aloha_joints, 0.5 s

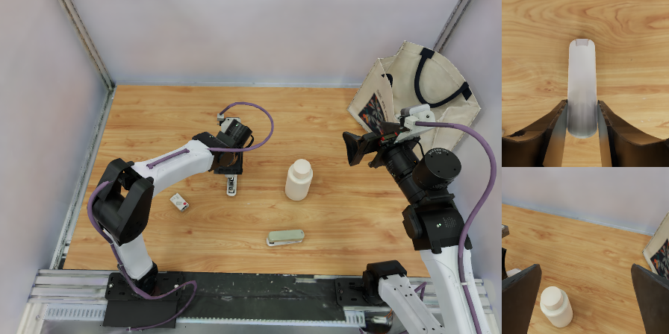R joints 9 38 52 -13 -12 3, 270 -227 376, 93 36 -1, 36 -93 -5, 92. L joints -38 101 72 -34 -18 -32, 332 90 94, 52 -2 -85, -2 -100 2, 29. Camera -174 10 970, 50 2 -86, 2 -100 -1
[-0.664, 1.762, 1.251, -0.586, -0.307, -0.566, 0.31, 0.159, 0.671, 0.915, -0.234, -0.207, 0.051, 1.00]

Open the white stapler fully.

[-0.543, 2.100, 1.795, -1.149, -0.064, -0.504, 0.19, 0.159, 0.671, 0.915, -0.234, -0.207, 0.051, 1.00]
